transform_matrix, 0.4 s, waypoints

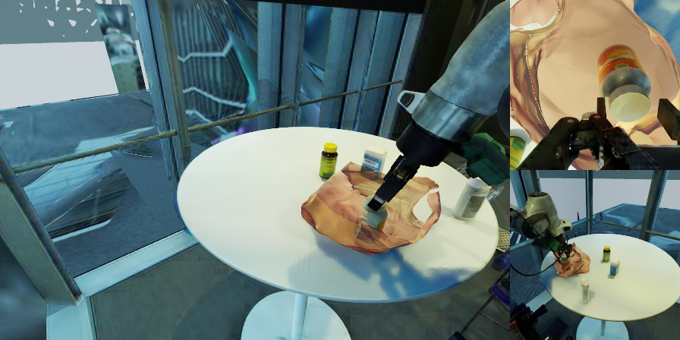R 499 142 107, 30 13 -95, -32 95 3, 54. Camera 281 567 404, 75 -45 -48, -53 -85 -2
matrix: -0.900 -0.321 0.295 0.499 -0.294 0.947 0.133 0.142 -0.322 0.033 -0.946 0.107; gripper: 0.054

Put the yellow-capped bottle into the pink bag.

matrix: -0.925 -0.183 0.333 0.541 -0.173 0.983 0.058 0.115 -0.338 -0.004 -0.941 0.187
